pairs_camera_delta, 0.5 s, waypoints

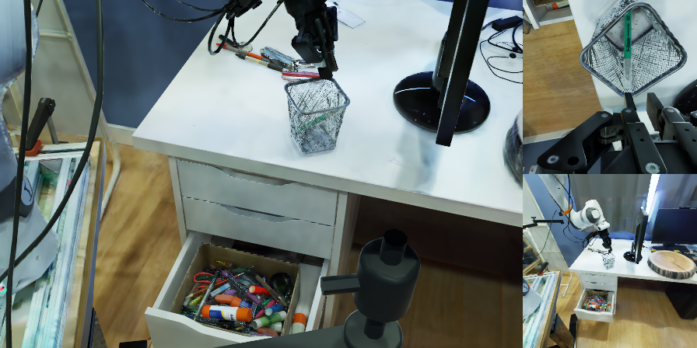R 113 -180 993, 33 79 51, 45 -61 66, 19. Camera 708, 0 -73 -68

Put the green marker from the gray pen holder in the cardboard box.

position x=+1 y=+71 z=+60 rotation rx=-0.1 ry=+2.2 rz=+1.7 grip=+1
